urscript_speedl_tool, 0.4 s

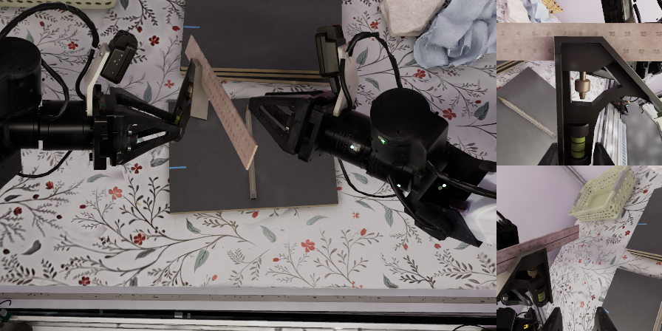R 15 684 292, -84 24 49, 48 74 47, 28. L -102 691 265, 95 29 10, 27 -65 -71, 26. Camera 875, -1 95 30, 100 1 0

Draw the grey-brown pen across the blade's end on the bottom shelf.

speedl(in_tool([-0.047, 0.026, 0.026, -0.56, -0.03, -0.18]), a=5) # right
rq_move(179) # right
speedl(in_tool([-0.090, -0.019, -0.051, 0.22, -0.53, 0.38]), a=5) # left
rq_move(255) # left
